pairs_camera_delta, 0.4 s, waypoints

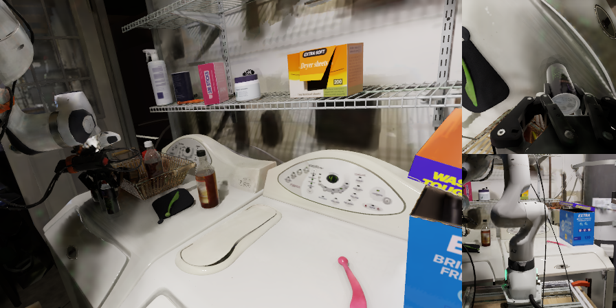R -405 136 880, 13 89 44, -99 12 4, 41. Camera 412, -13 -95 -29

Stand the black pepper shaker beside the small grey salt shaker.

position x=+1 y=+15 z=+17 rotation rx=+1.0 ry=-0.2 rz=+0.1 grip=-33
